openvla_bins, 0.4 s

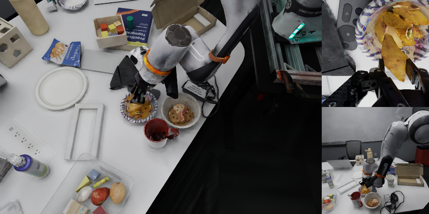R -103 -39 808, -43 41 81, 0 89 -45, 37. Camera 785, 1 -46 -89

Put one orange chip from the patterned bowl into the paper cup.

144 84 110 128 121 132 80
